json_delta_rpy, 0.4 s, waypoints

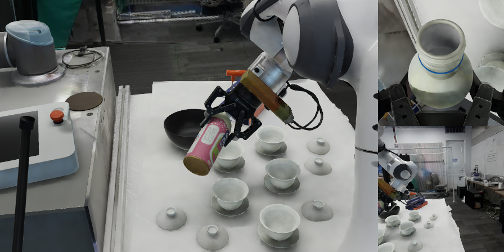R 577 207 159, -30 66 -69, -15 -75 -64, 66. Camera -253 203 732, 83 6 -55, 5 -100 -4

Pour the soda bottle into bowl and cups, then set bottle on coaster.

{"arm": {"position": {"x": 2.7, "y": -9.6, "z": 24.2}, "rotation": {"roll": -9.0, "pitch": -19.7, "yaw": 2.3}, "grip": 0.31}}
